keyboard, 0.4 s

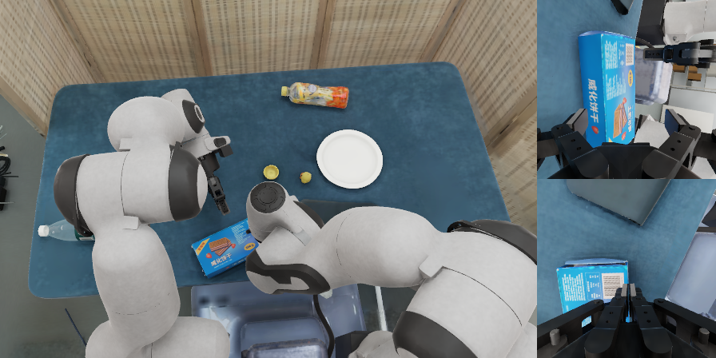R 5 1063 291, 0 100 0, 44 0 -90, 1. L -113 1045 376, 38 51 -77, 22 -86 -46, 85. Camera 1151, 1 91 41, 100 -1 0

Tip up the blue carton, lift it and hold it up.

R> a2 f2 s1 q1 x1 L> f3 k1
